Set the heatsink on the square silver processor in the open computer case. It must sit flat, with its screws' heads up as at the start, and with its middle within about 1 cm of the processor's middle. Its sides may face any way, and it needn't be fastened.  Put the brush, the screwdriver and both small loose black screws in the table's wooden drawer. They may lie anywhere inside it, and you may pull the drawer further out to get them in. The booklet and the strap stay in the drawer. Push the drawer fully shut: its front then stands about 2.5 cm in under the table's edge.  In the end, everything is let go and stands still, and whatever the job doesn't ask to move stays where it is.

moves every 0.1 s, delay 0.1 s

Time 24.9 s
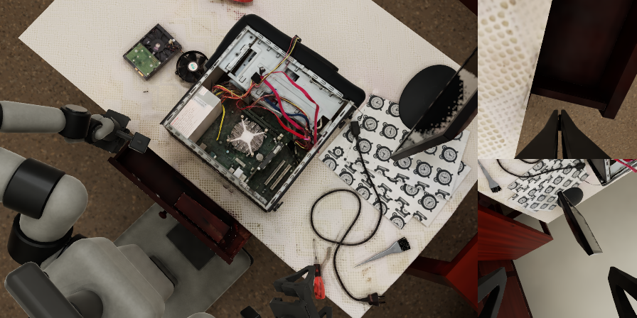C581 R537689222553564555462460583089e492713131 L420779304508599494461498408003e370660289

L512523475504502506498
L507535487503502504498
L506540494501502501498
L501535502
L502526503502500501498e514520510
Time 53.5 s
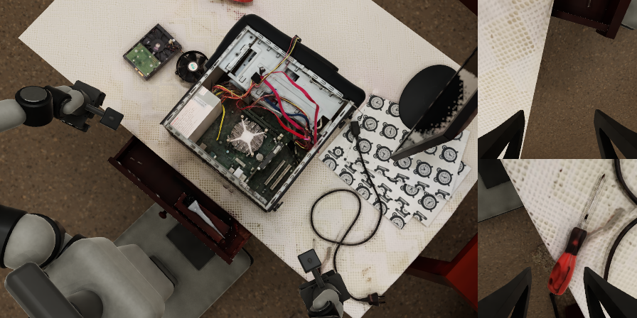C581 R549766213495598518593498537046e515660148 L406756318500600499459499409059e359650266

R508511496502521503500
R503513501502515502500
R499508502501507501500
R500502502
R501498502
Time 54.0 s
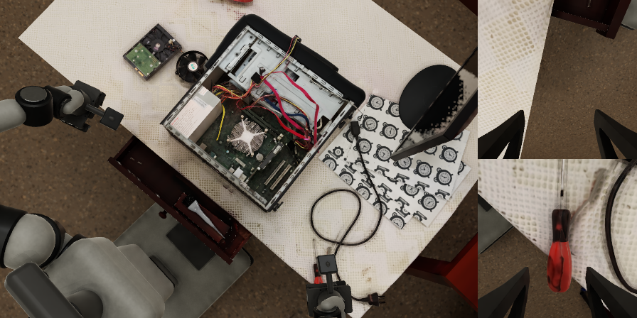C581 R553771210498598520600501510049e517662150 L406756318500600499459499409059e359650266

R501498503
R501498503
R501498503
R500498502
R500499502
hold
R500509501
R500519500
R499524499
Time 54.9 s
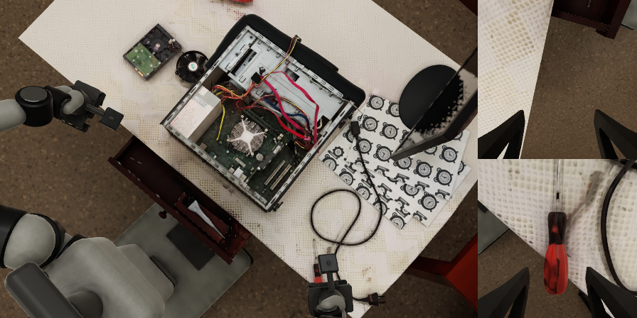C581 R554772210499598520600499509049e517663150 L406756318500600499459499409059e359650266

R498524499
R499515500500500501460
R498506499500500501460
R500501500500500500465
R500500500500500500476
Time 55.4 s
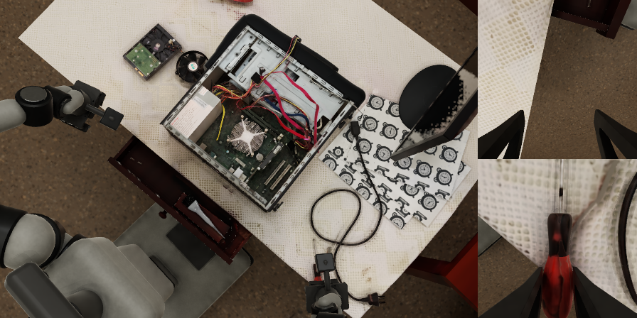C581 R553779210497598520600501509026e520667152 L406756318500600499459499409059e359650266

R500500500500500500476
R500500499500500500476
R500494499
R499488499
R499477498
R497470497
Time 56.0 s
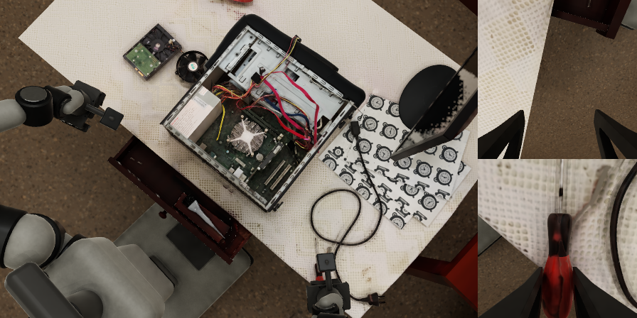C581 R553776211498598521600500509026e519665151 L406756318500600499459499409059e359650266

R498474496
R498481496
R497491497
R497497498
R497500498
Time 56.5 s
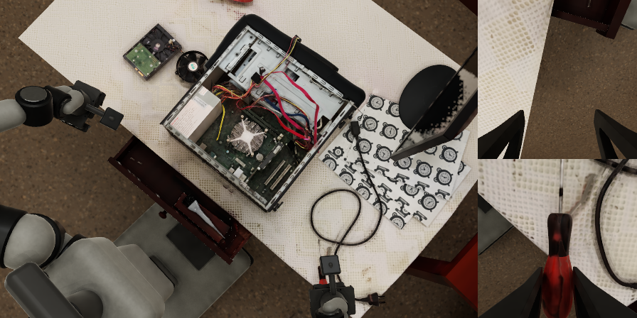C581 R554767210499598521600499509026e515660149 L406756318500600499459499409059e359650266

R497500499
R497501499
R497501498
R497500499
R498500499
hold
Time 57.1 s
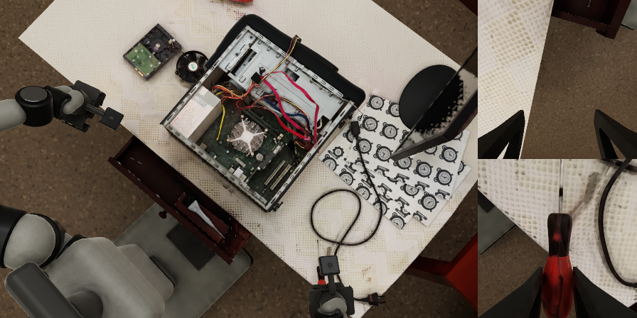C581 R553767210498598520600500509026e515660148 L406756318500600499459499409059e359650266

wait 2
R499492500500498500490
R497483501500497500490
R487484506500495499490
R475491510500494499490
R454502516500491500490
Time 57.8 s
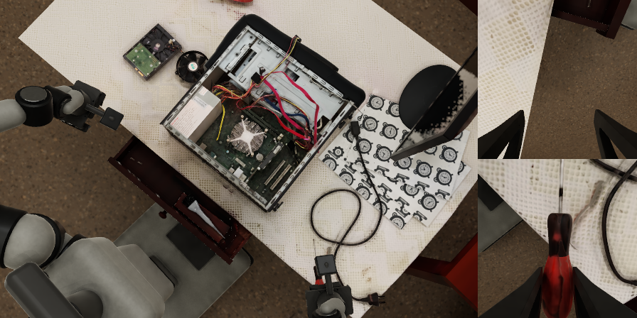C581 R548762211496598520599501514026e513658147 L406756318500600499459499409059e359650266

R446507521500490498490
R441508528500489499490
R440508534501488499490
R440509540501487499490
R439511542501487501490
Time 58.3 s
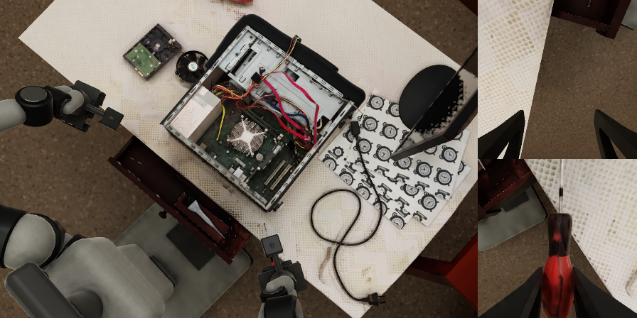C581 R521765223495598519595499530026e516662152 L406756318500600499459499409059e359650266

R441511546501487501490
R440511546501487501490e531539560
R440510549502486501490e525542569
R443509549501486500490
R443509550502487500490
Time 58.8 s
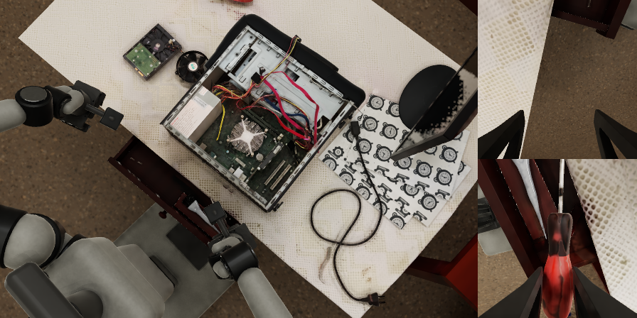C581 R492770243490598516587501550026e530680177 L406756318500600499459499409059e359650266

R439510548502487501490
R439510547501487501490
R442507549502488499490e452428615
R445508548503489498490e446433603
R455511552504487494490e442463585
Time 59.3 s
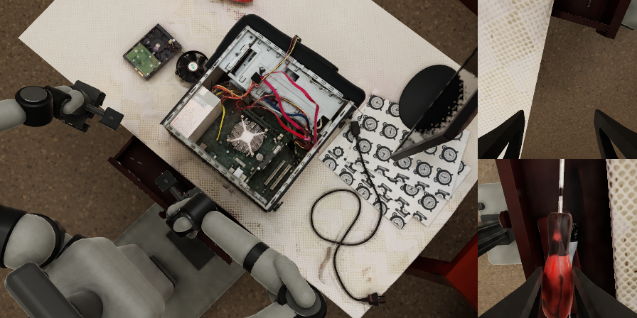C581 R463777262482598511575506566026e525688214 L406756318500600499459499409059e359650266

R464519545505489496490e456500555
R467524522502492501490
R482533508499495501490
R489534510
R491529506501498501490
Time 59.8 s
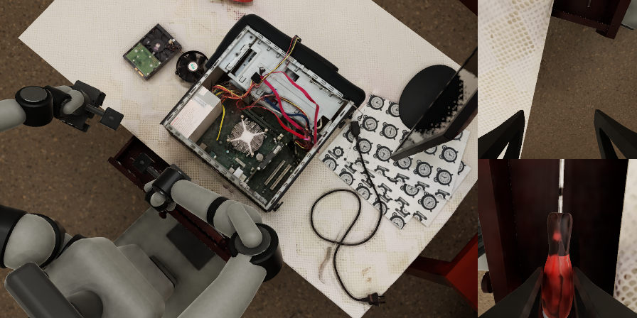C581 R451788277486598512565500576026e508685237 L406756318500600499459499409059e359650266

R492524503
R494512504
R495503503
R496499503
R497499504
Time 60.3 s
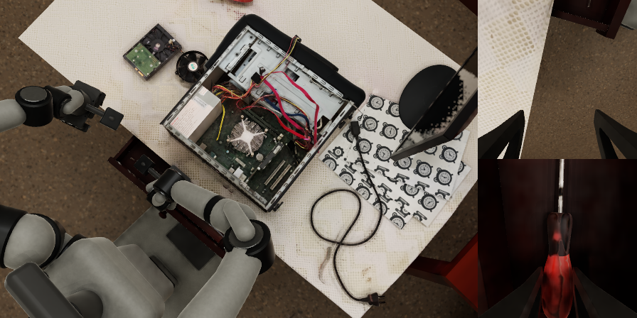C581 R450797277485598512564501577026e505691239 L406756318500600499459499409059e359650266

R497499504
R497499504
R498499503
R499500502
hold
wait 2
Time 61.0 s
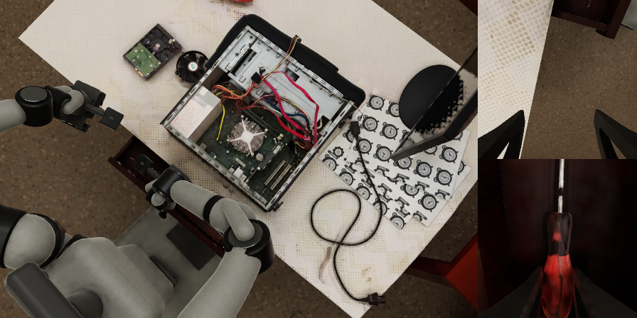C581 R449796277484598512564500577026e505691239 L406756318500600499459499409059e359650266

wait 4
R500500500500500500514
R500500500500500500514
R500500500500500500513
hold
hold
hold
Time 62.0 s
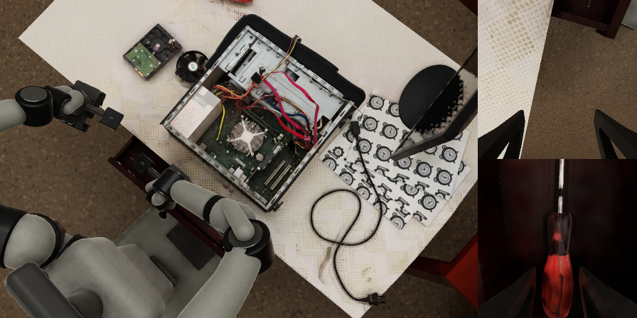C581 R449796277485598513564500577038e505691239 L406756318500600499459499409059e359650266

hold
R500492500500499500500
R500484500
R498470494499497500500
R500463487497496500500
R496469469496495500500
R493477455497496499500
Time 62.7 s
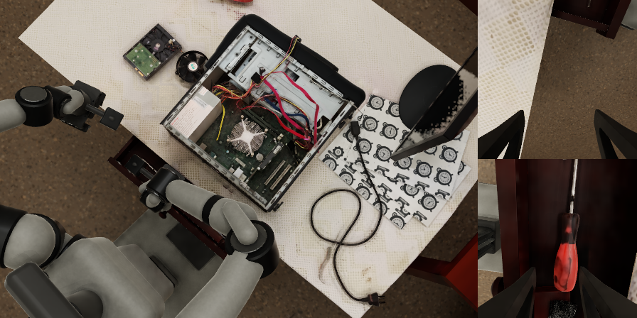C581 R447784275482598511560501580038e506683238 L406756318500600499459499409059e359650266

R492493449497497499482
R493503455497497499482e482471508
R495512466498497499471
R491515472499495499482
R493528482499496500494
